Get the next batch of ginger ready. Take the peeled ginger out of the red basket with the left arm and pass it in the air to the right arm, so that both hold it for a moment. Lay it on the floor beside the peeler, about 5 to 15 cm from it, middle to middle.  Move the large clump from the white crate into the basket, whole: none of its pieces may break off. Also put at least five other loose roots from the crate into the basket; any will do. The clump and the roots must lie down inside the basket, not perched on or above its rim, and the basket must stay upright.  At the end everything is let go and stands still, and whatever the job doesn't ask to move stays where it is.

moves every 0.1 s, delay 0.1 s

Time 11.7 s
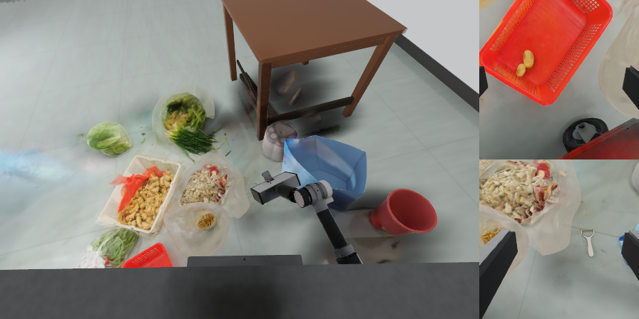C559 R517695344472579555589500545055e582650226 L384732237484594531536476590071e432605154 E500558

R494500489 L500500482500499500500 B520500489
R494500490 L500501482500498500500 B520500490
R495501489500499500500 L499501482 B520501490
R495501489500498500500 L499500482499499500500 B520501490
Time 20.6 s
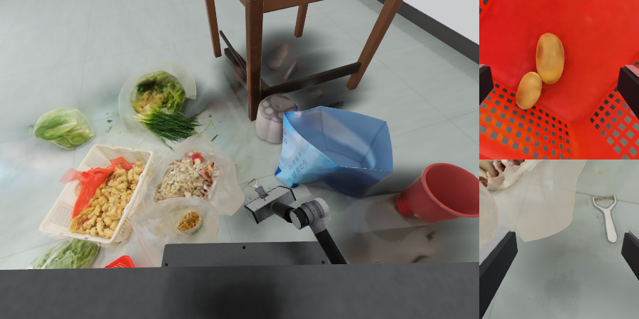C558 R511694329470579554587500549055e582648214 L384740214490598516527487595065e424601150 E500558

L501532505486503492500
L500523506491501495500
L498515509495500497500e470518510
L499507504498500498500e478508504
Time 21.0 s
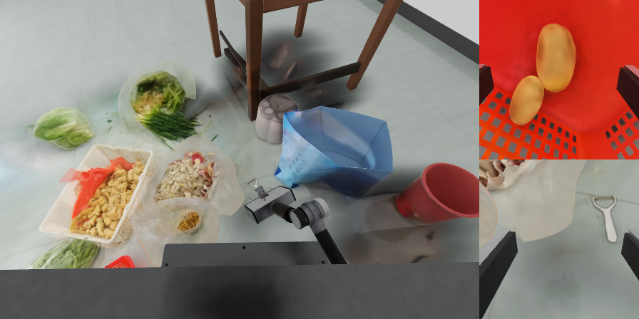C558 R511694329470579554587500549055e582648214 L384749215499600502529499596065e410612153 E500558

L500502503
hold
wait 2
L500504500500501500495
L501508500500502500495
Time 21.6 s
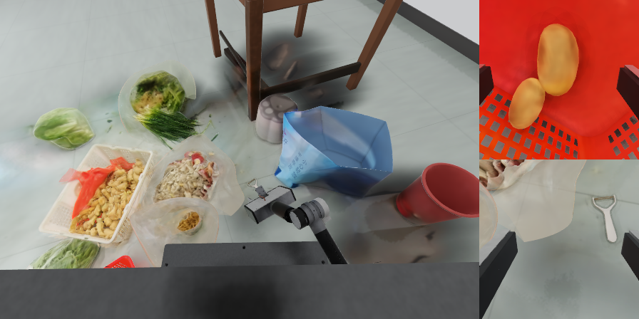C558 R511694329470579554587500549055e582648214 L384751215500600500529500596063e405613154 E500558

L502512500500502500500
L502515500500502500500
L501516500500502500500e489508506
L501516500e488508506
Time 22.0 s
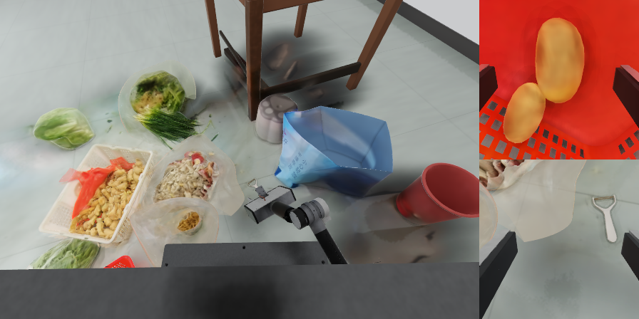C558 R511694329470579554587500549055e582648214 L385757215500600500532500595061e404616157 E500558

L500515500
L500515501
L500512501
L500509501
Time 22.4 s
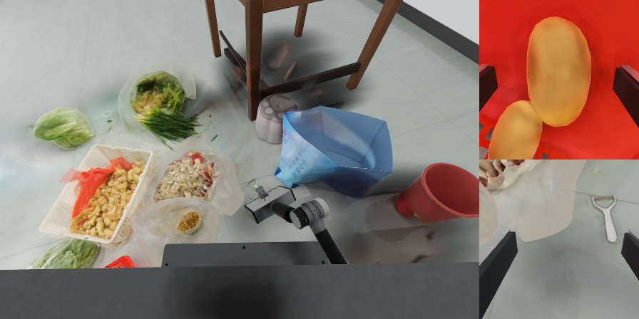C558 R511694329470579554587500549055e582648214 L386763215500600500533500595061e401619159 E500558

L500505500500501501494
L500502500500501500494
L500501500500500500487e494501500
L500500500500500500487
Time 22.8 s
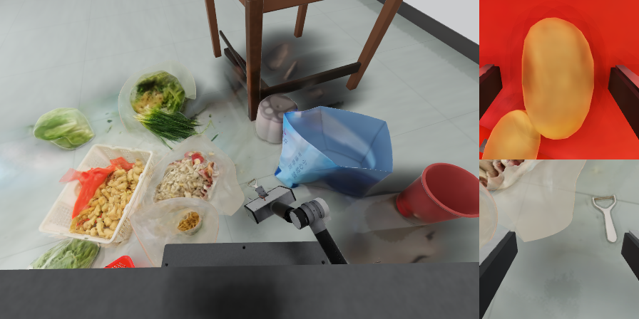C558 R511694329470579554587500549055e582648214 L385764215499600500533500594048e401620160 E500558

L500500500500500500487
L500501500500500500487
L500501501500500500487
L500500501500500500487
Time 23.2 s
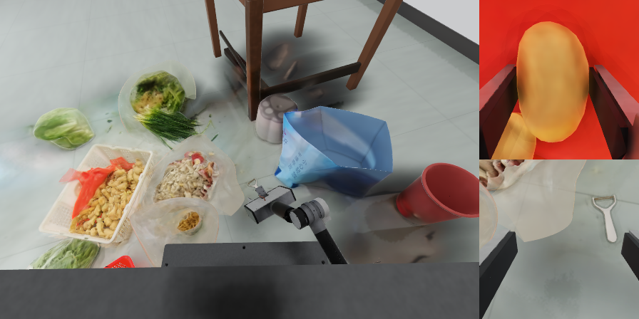C558 R511694329470579554587500549055e582648214 L385764215500600500533500594032e400620160 E500558

L500500500500500500487
L500501500500500500494
L500501500500500500494
L500500500500500500494
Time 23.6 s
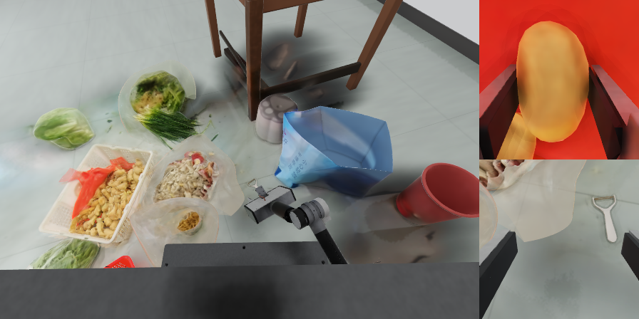C558 R511694329470579554587500549055e582648214 L385764215500600500533500594031e400620160 E500558

L500500500500500500504
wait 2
R499501500500499500500 L500495501
L499490501
R498500499 L497477503
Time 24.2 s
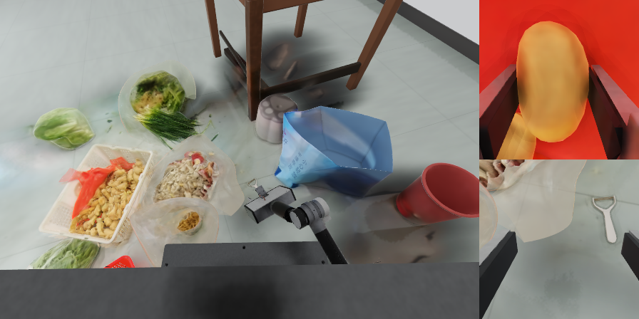C558 R511694329469579554587500549055e582648214 L385763216499600500533500594031e400619159 E500558

R496500499500499501500 L496466505
R493500498500498501500 L493456508
R492500498 L490448512
R490499498501498500500 L481453522
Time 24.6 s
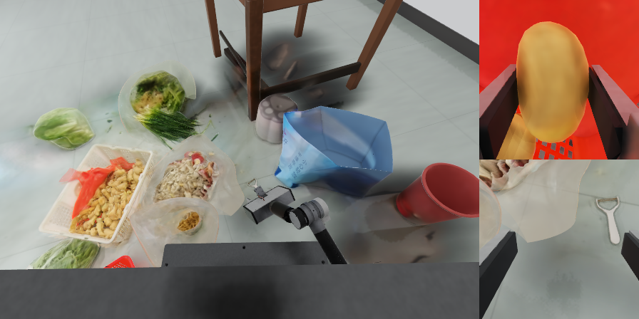C558 R509694328468579553586501551055e582648214 L382744220499600500532500595031e396613154 E500558

R489499497501497501500 L474462532
R487499497501497501500 L465473542500502500500
R487498497501497500500 L459480550500503500500
R484498496501496501500 L457483554501503501500
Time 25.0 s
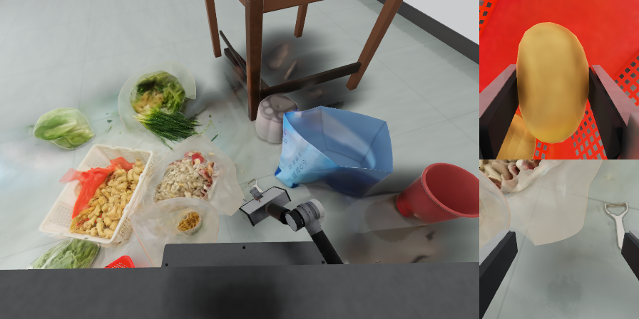C558 R505693327466578553584501554055e581648215 L372732232501600499534501594031e385613156 E500558

R482498496501496501500 L457483556501502501500e463523535
R482498495501496501500 L469483559501502501500e472526540
R480497495501496501500e500502508 L480482564
R480498495501496501500e500502509 L503482564501503500500
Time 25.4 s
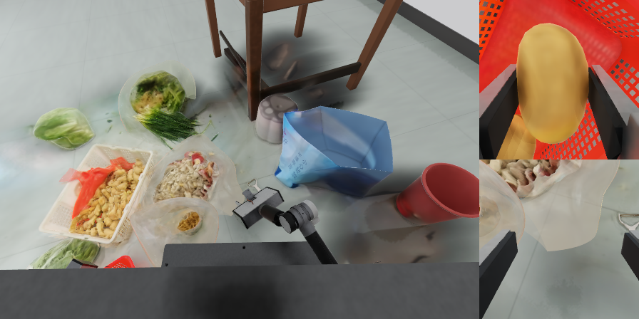C558 R497692325462576552581501558055e580648216 L357724256500600499537501593031e371623172 E500558

R480498496501496501500 L523482561501503500500
R480498496501495501500 L541486551501502500500e518531540
R480497495501495501500 L552488545502502500500e529530536
R480497495501496501500 L557489541
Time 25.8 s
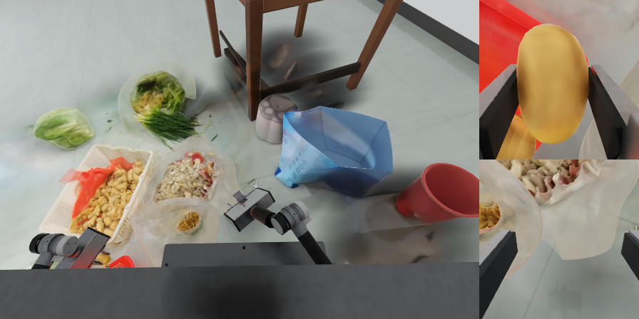C558 R488691323457575551577501564055e579648219 L370717280499600499540502591031e372636192 E500558

R480497495501496501500 L559489538500502499500
R480498495501496501500e500502511 L558489538
R480498495501496501500e501502512 L558489539501502499500e538520540
R482498496502496500500 L557489539e542517540
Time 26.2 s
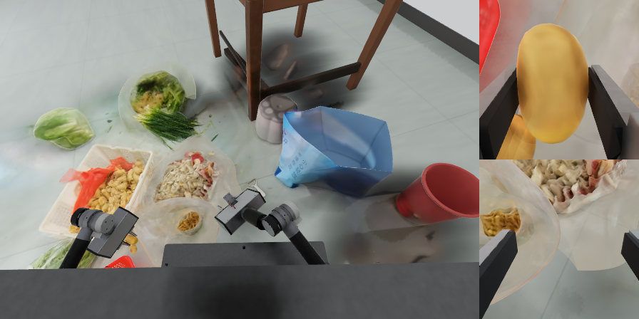C558 R479689320453573549573501568055e577648221 L394712296499600500542501591031e385645209 E500558

R482498496501496500500 L559489539501502499500
R484498496501496501500 L557489538
R486498497501496501500e502502510 L557488538
R487499497501497501500e502502511 L557488538500502499500
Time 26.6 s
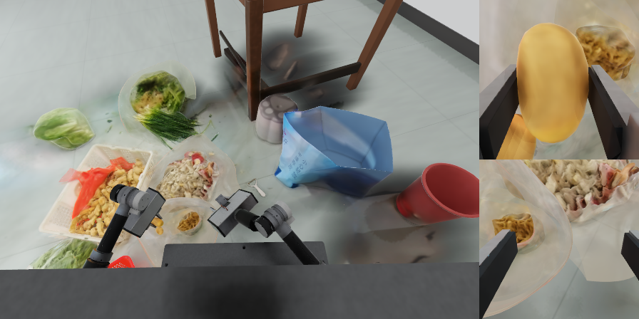C558 R473688319450572548570501571055e576648224 L415708310499600500544501590031e398649224 E500558

R489499498501498500500 L557489538
R490500497500498500500 L556488538
R491499498500498501500 L555488536501502500500
R494500498 L544490529e511493539
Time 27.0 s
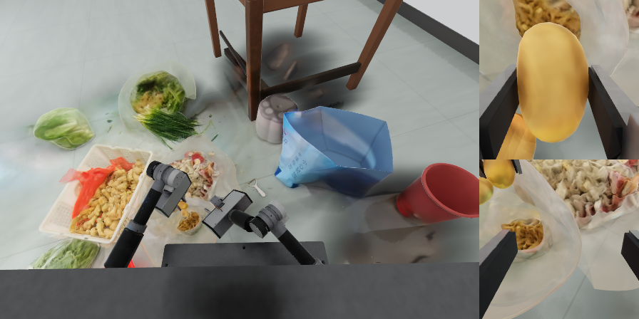C558 R468688318448571547568501574055e576648227 L442703327499600500546501589031e412648244 E500558

R495500499501499500500e505502509 L536493523e501493536
R496500499e506502511 L522495517
L514496511
L506498505e494499510
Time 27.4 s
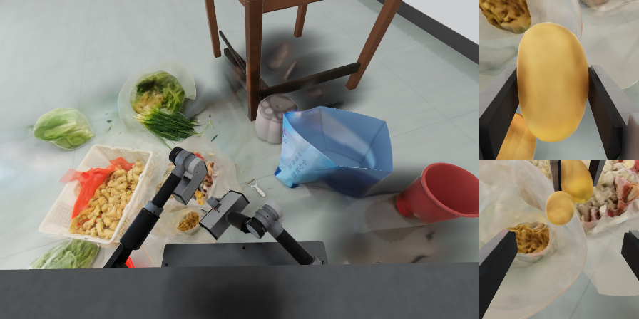C558 R466687318447570547567500574055e576648229 L453701334499600500547501589031e415646255 E500558

L501500501e491500506
hold
hold
hold
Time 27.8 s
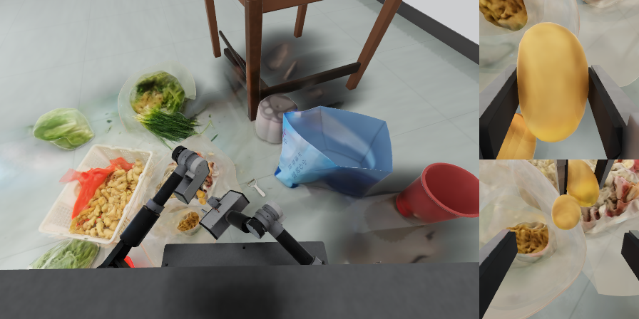C558 R466687318447570547567500574055e576648230 L453701334499600499547501588031e414646257 E500558

R497503502
R495506504
R492510506
R488513509e496499517
R488513509e497499519
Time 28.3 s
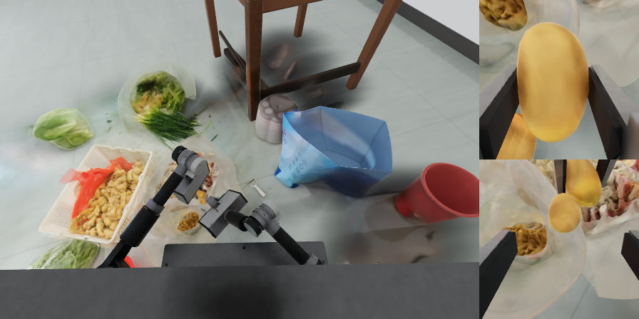C558 R463691320447571547567500574055e575648232 L453701334499600499547501588031e414646257 E500558

R490511510
R491511508
R491511507
R493509506
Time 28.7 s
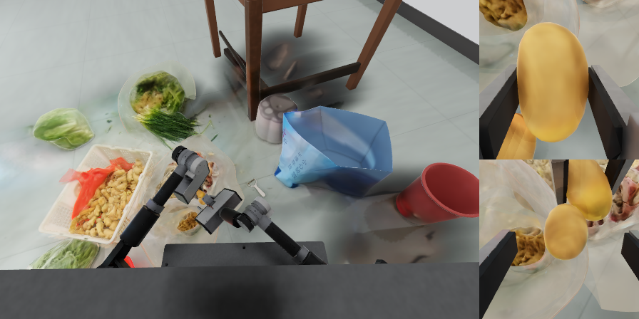C558 R459697324447571547567500574055e573647238 L453701334499600499547501588031e414646257 E500558

R495507505e500499513
R497504502500499500493e502500510
R499501501500499500493
R500500500500500500485
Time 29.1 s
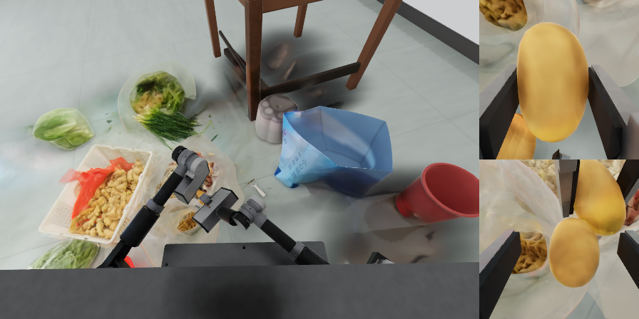C558 R457697325447570547566500575050e572647241 L453701334499600499547501588031e414646257 E500558

R500500500500500500485
R500501500500500500485
R500501500500500500485
R500500500500500500485
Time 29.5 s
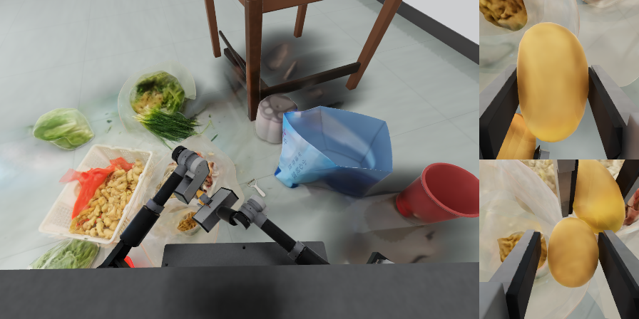C558 R457697325447570547566500575024e572647241 L453701334499600499547501588031e414646257 E500558

R500500500500500500485
R500501500500500500486
R500500500500500500493
R500500500500500500493
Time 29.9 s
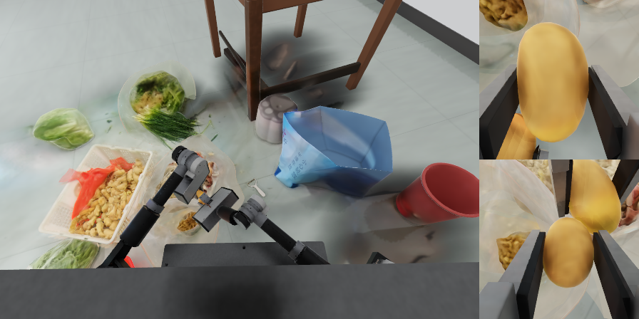C558 R457697325447570547566500575024e572647241 L453701334499600499547501588031e414646257 E500558

R500501500500500500493
hold
hold
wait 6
L500500500500501500529
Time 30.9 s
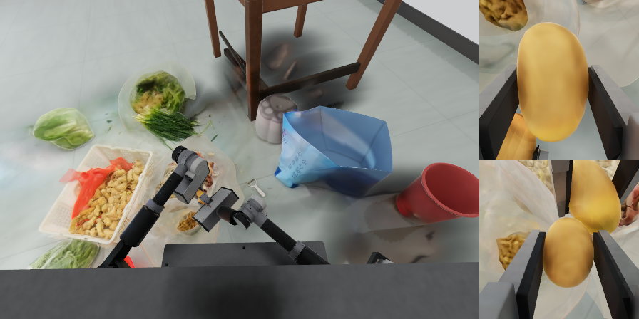C558 R457697325447570547566500575024e572647241 L453701334499600499547501588031e414646257 E500558

L500500500500501500529
L500500500500500500509
hold
hold
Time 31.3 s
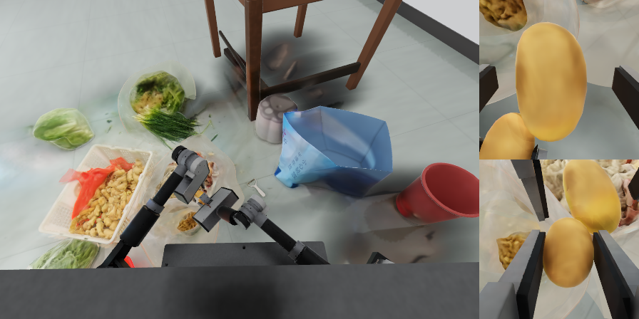C558 R457697325447570547566500575024e573647241 L453701334499600499547501588060e414646257 E500558

hold
R504503498 L499498501
R508505496 L497495502
R519511494 L493487504e486499511
R529515493 L490480505e482498514
R543514501499500498490 L478478508
